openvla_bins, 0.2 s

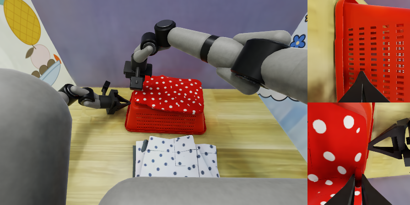R -70 -71 627, -15 64 76, -99 -10 -11, 9. L -118 1 703, 82 3 58, 48 -60 -64, 0. Base. Camera 548, 0 -70 -71

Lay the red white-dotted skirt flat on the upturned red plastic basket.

123 130 131 128 128 128 0 128 128 128 128 128 128 0 128 128 128
